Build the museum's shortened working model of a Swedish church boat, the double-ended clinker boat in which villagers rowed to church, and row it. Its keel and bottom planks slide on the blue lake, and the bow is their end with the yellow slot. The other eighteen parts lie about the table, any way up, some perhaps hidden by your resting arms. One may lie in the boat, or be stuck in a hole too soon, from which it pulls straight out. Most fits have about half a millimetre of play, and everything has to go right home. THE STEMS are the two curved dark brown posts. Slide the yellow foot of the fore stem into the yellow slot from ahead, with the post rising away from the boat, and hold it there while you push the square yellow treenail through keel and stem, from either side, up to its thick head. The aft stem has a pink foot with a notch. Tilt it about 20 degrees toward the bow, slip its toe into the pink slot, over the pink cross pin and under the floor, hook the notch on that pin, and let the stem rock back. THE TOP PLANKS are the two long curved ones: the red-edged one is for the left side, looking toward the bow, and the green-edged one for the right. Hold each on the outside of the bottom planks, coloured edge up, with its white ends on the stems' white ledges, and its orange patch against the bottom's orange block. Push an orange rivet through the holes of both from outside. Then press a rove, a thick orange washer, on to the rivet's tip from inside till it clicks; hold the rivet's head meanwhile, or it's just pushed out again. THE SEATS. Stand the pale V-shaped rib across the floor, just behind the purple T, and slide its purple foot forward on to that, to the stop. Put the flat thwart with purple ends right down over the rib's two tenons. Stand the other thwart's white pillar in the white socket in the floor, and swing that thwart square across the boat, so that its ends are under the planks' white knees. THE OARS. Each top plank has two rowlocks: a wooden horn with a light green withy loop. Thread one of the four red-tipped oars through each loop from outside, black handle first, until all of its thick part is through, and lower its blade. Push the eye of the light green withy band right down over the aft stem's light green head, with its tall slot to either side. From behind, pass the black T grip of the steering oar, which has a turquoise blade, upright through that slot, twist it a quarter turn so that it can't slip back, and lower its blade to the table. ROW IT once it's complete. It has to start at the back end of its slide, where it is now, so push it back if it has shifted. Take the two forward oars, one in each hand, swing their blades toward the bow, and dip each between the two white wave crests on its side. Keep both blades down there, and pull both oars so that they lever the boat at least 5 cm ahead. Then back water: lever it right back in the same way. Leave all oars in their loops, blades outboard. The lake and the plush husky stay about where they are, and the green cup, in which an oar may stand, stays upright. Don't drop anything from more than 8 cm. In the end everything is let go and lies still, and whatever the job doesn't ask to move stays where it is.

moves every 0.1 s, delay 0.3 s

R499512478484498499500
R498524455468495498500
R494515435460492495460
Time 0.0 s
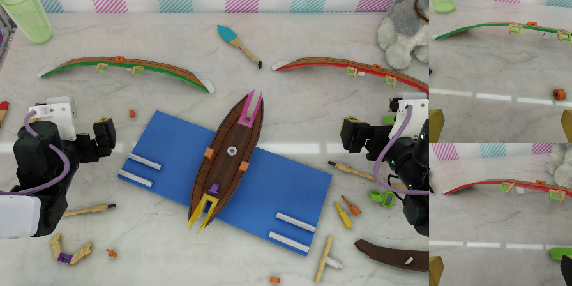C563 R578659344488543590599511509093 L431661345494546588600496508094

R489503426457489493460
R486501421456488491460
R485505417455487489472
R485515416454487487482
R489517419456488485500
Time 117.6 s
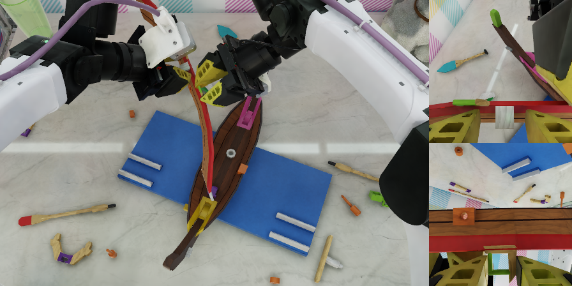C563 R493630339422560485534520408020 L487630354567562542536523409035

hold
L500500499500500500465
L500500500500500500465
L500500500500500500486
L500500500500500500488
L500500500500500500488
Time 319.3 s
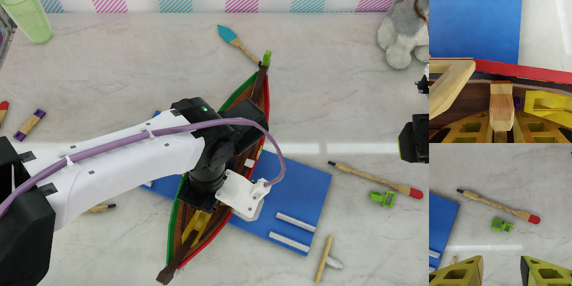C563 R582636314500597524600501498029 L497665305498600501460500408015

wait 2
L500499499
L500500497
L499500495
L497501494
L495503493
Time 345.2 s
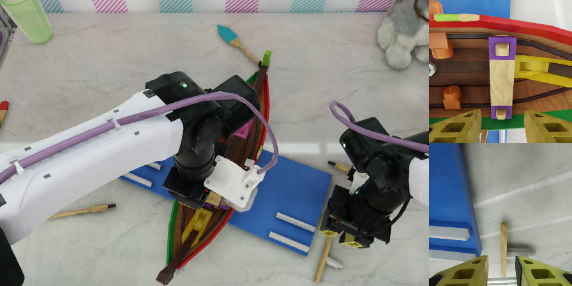C563 R553670287477596483590514458020 L493652305499600501459500409034

hold
R498506501501500500500
R496511502
R495515503502500500500
R495515504503500501500
R496510506504501501500
R497507504503501501500
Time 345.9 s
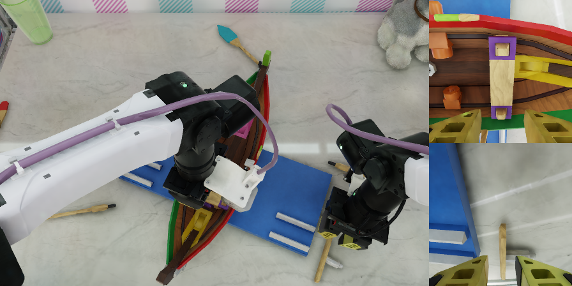C563 R553672287478596481590512458020 L493652305499600501459500409034

R497507502
R499509498500500500500
R499509496
R499508497500500500500
R499506499
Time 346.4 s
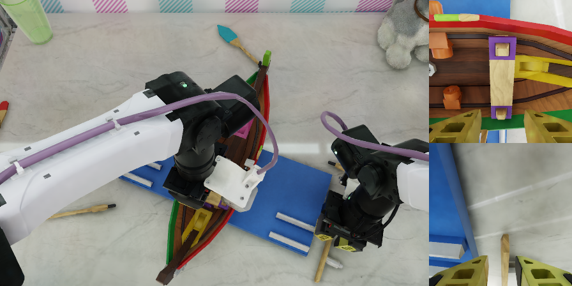C563 R552675287478596482590513458020 L493652305499600501459500409034

R498504502
R499503503
R499502502
R499502502
R499502502
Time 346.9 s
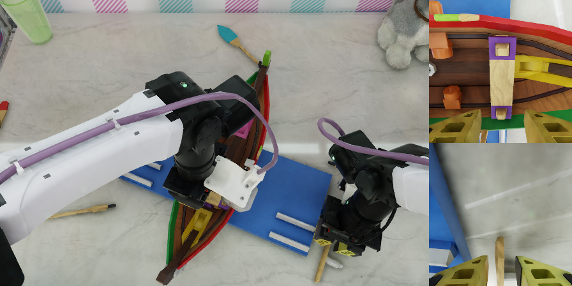C563 R552677285479596480590511458020 L493652305499600501459500409034

R499502502
hold
hold
hold
hold
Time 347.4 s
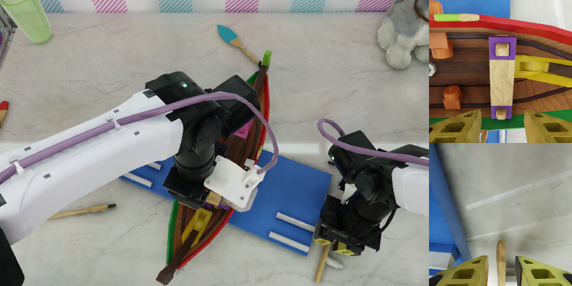C563 R552678286478596481590512458020 L493652305499600501459500409034

hold
R500500499499500500479
R500500499499500500479
R500500499499500500494
R500500499499500500495
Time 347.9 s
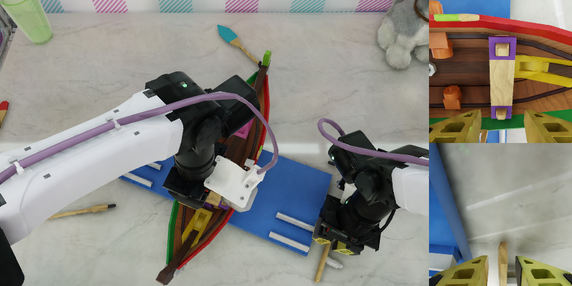C563 R552678286478596482590513458013 L493652305499600501459500409034

R500500499499500500495
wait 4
R500488495498499500495 L501491502506492498500
R501477492496499500495 L501482503511484497500
R496461496503498507495 L507465502518476491505
R490446505512498515495 L515449502524472486505
R481429515523497523495 L522441501526468479500
R475420520527495527495 L525439501526466475500
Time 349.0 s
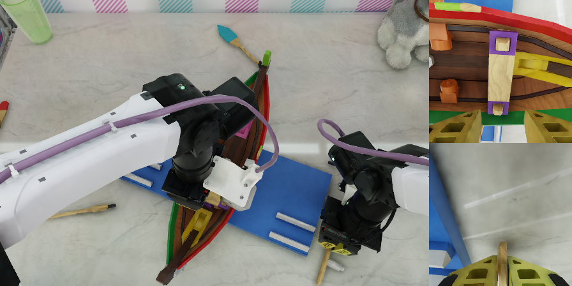C563 R552677284479596479590511458005 L492650305498600504467503406035

R470414524530493529495 L526442502524465472500
R468412527531492529495 L528444503522465469500
R466410528534490529495 L530445504519466465500
R465406530537489529495 L531444504518467461500
R464402532541487529495 L531443505516468458500
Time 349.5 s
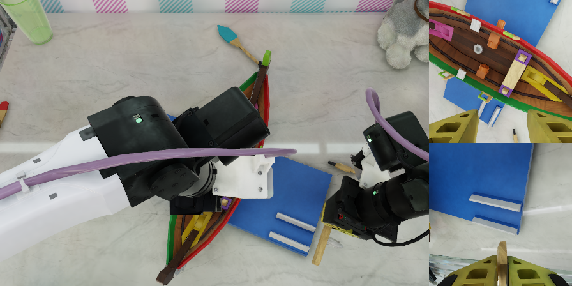C563 R546653291457590508585543469005 L498630300514593533504533406038

R462396535546485529495 L532443506514469455500
R463395533549484529495 L533444508511471453500
R464395530552483528495 L534446509509473451500
R468403525551483525495 L532452510507477453500
R471410520551483523495 L530456510506481455500
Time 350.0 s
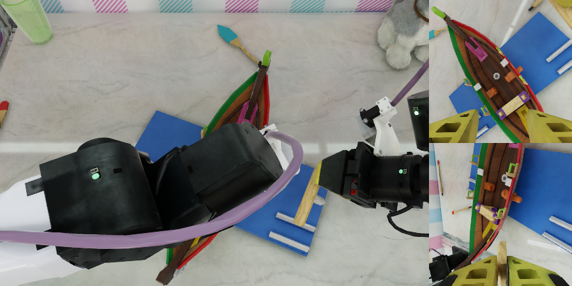C563 R536626301433567532570571498005 L507614297532577555549537421038

R478429513546485519495 L525464512505485462500
R483449507540487516495 L522469513504488467500
R490471501529490511495 L516475512504491475500
R495480498522492508495 L511480511504493481500
R497476497519494506495 L508480509505495485500
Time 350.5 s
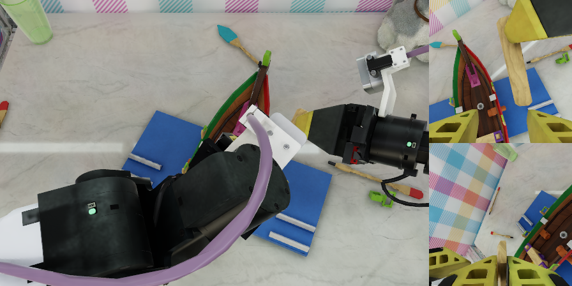C563 R527606311417533544551577539005 L515608299544560566576515436038

R498473496518495505495 L507479508505496487500
R499470496517496505495 L506477506505497488500
R499471496516496505495 L505476506505497489500
R499473495515496504495 L505477506505497489500
R499473495515496504495 L505477506505497489500
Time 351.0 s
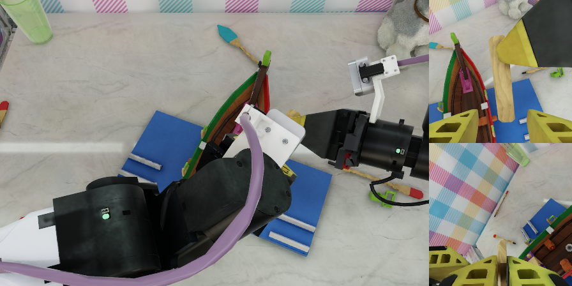C563 R525608312413526543546575548005 L517608300547556568579507440038

R500476496513497504495 L504479505504498490500
R500482499509498503495 L504484504503499493500
R500491501505499502495 L503490502502499495500
R500497502 L503496501
L502498500
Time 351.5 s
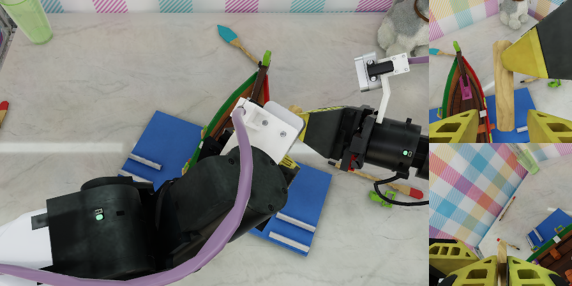C563 R524603311411519542542571557005 L518604301549551571581504441038

R500502502
R500503502
R500503501
R500503501
R500503501 L500502500
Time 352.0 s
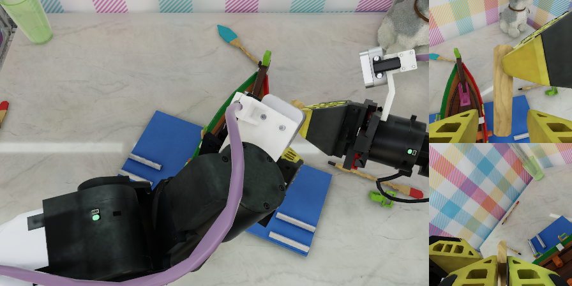C563 R524601311411516542540569560005 L519602301550548572582501442038

R500503501
R500503501
R500503501
R500503501
R500502501
R501502501
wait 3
L504503504
L508504507
L511505509500502501500
L513504510
L512500508
L512497507501503498500
L512497507501503498500
L512499508
L512501508500502499500
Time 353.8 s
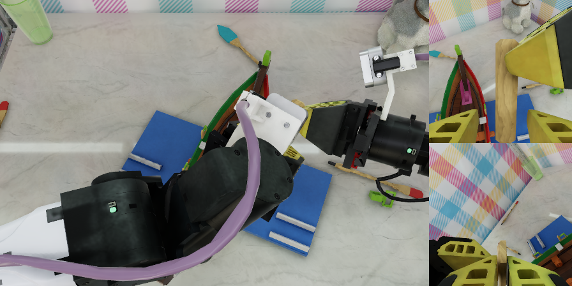C563 R525601311411516542541569560005 L520605304548550572582503443038

L511500506
L510498504
L510496502501503498500
L509495502501503498500
L509495502501503498500
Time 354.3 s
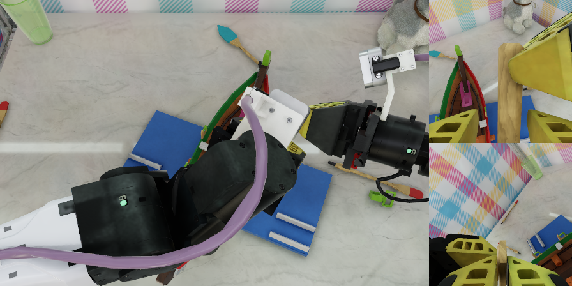C563 R525601311411517542541569559005 L520607306547550572583503444038

L508496502
L506496501
L504495500
L501496500
L500498500
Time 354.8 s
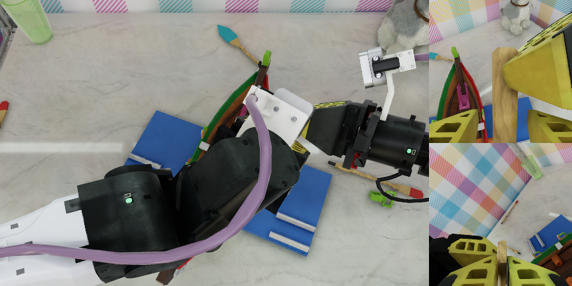C563 R525601311411517542541569559005 L522607306549550572582503442038

hold
hold
L499499500500500500462
L499499500500500500462
L500499500500500500484
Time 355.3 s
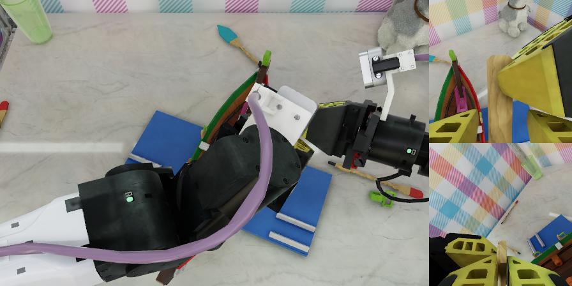C563 R525601311411517542541569559005 L523606306550549571581502442038

L500499499500500500484
L500499499500500500484
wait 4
R499500500500500500515
R500500500500500500515
R500500500500500500512
L499503500
L499504500
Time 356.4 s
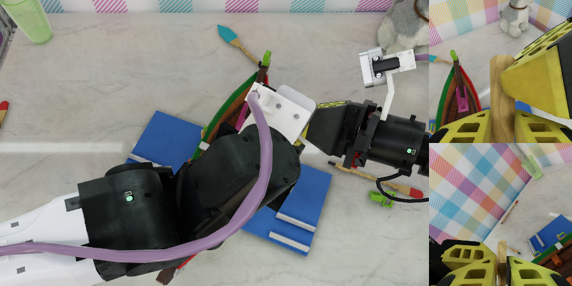C563 R525601311411517542541570559013 L523605307550549572582502442017

L499504500
R504500496500499499500 L499504500
R508501492499498499500 L499504500
R508500491 L499504500
R509497489 L499504500
R509497490 L498504500
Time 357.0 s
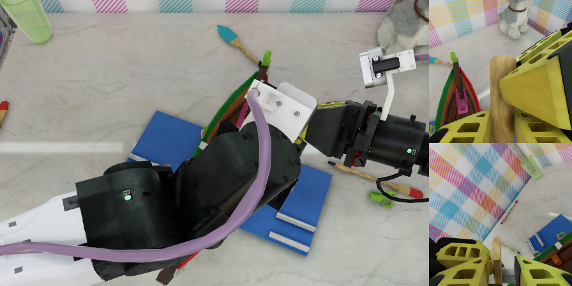C563 R525601311411517542541570558019 L523605307550548572581502442017

R509496490 L498503501
R507496491 L498504501
R506494491502498500500 L498504501
R506492491503498500500 L498503500
R507490492504498501500 L498503501
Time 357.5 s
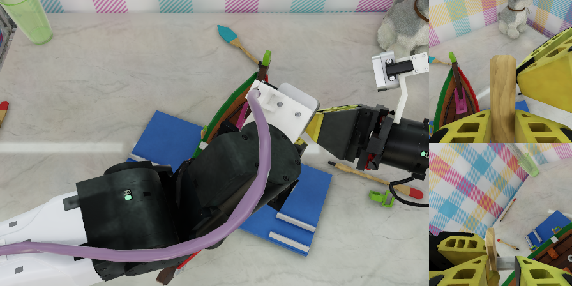C563 R529602310411519543542571556019 L523605306551548571581501441017

R505490492505498501500 L498503501
R502491492504497501500 L498503501
R499492491504497500500 L499503500
R499493492504497500500 L499503500
R499493493504497500500
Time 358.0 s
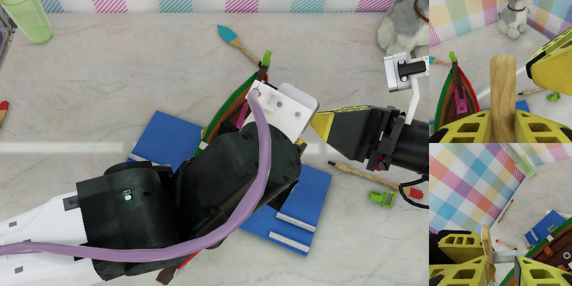C563 R531602310412519544543571555019 L523605306550548571581502442017

R499493493504497500500
R499494494503497500500
R499495496
R500496498
R500496499
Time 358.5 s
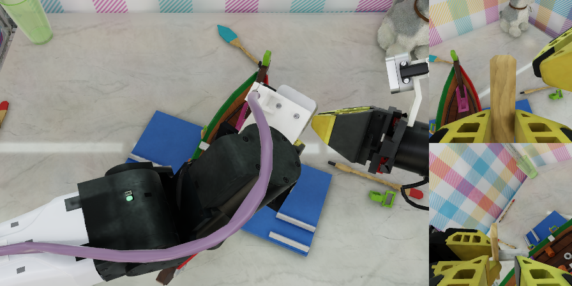C563 R531601309412518543542570557019 L523606307549549572582502442017

R500496500
R501496501
R500495501
R500495501
R500496501
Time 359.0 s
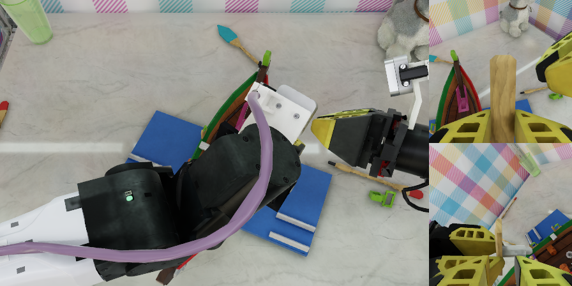C563 R531601308411518542541570558019 L523606307549549572582502442017

R500498500
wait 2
L493498499501508506490
L486496499502516512490
L473491498505525519490
L463482496508533522490
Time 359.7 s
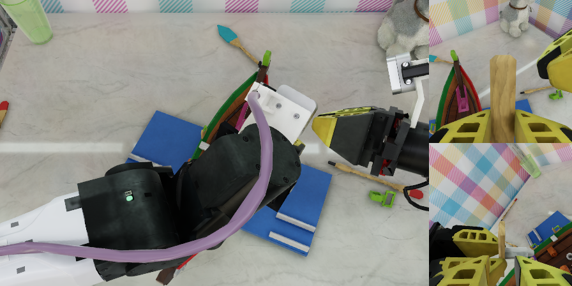C563 R531600308411517542541569559019 L523606307549549572581503442017

L461481489510538523490
L465486484511541524490
L473502477506542525490
L478514475502541526490
L485531476491534525490
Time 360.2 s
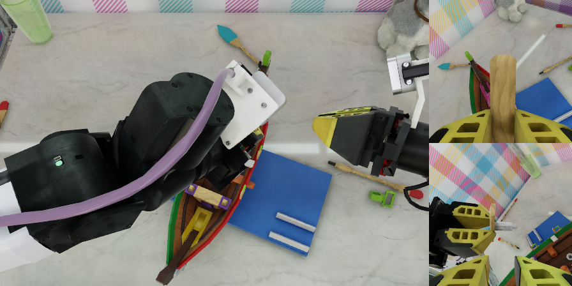C563 R531600308411517542541569559019 L509603311552556564562526426017

L490540479483527523490
L501554492475514519490
L506566502470502517490
L509566512471495513490
L511560520474490509490
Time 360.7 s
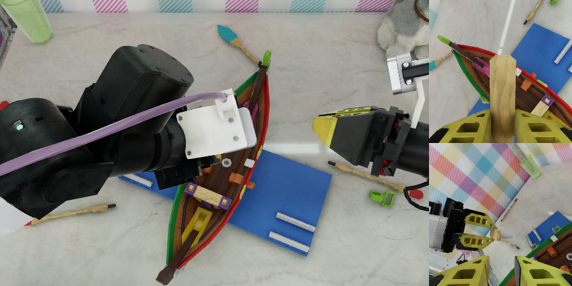C563 R531600308411517542541569559019 L500615309548577541522535409017

L511546524479489505490
L511537525483490502490
L510525518487493500490
L508517512490495498490
L507509506492497497490
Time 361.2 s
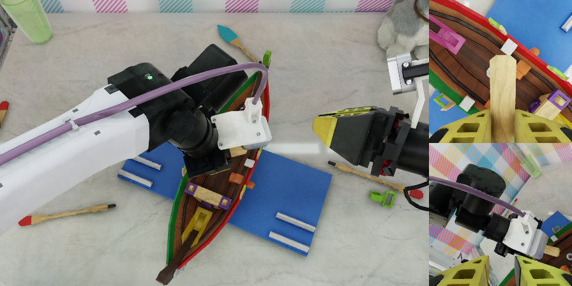C563 R531600308411517542541569559019 L502645318525595518525512404017

L507504504493498497490
L508500502494498496490
L507497499495499496490
L506496496495499496490
L506495496495499496490
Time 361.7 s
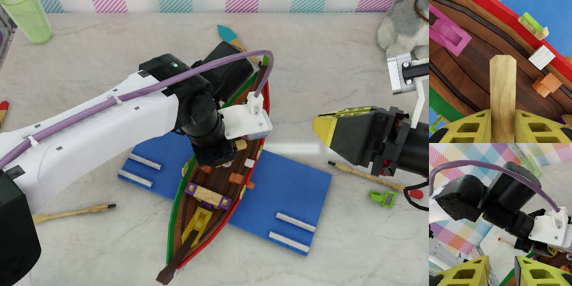C563 R531600308411517542541569559019 L503653324520597513530507405017

L506495496495499496490
L506495496495499496490
L505496496495500497490
L502499496496500498490
L500501496497500499490
L499502497
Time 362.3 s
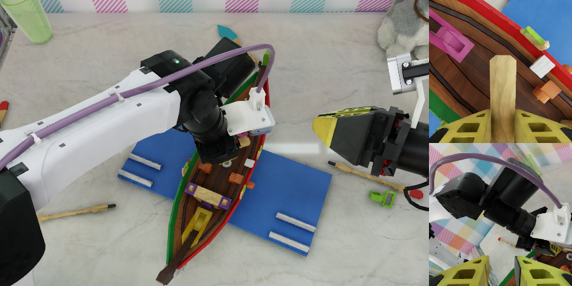C563 R531600308411517542541569559019 L505652325523597512531505405017

L499501498
L499501499
hold
hold
hold
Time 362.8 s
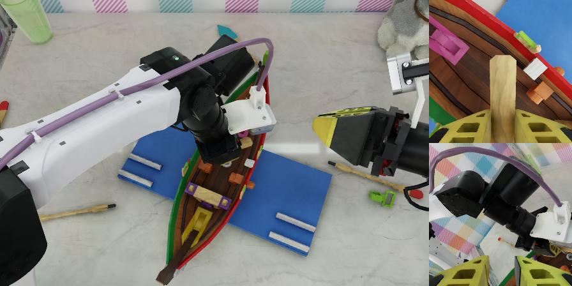C563 R531600308411517542541569559019 L505652324524597509531501405017

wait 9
L499501499
L499501500
hold
hold
hold
L500505501
L501508502
L501510502501500501490
L502507504
L503508505
L503509505502500501490
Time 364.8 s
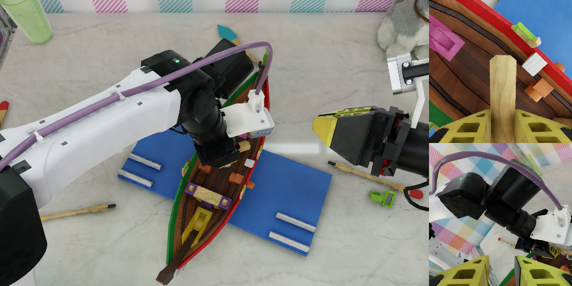C563 R531600308411517542541569559019 L505653323523597508531500405017

L503511504
L503512504501500501490
L502509504
L503506505
L503504505
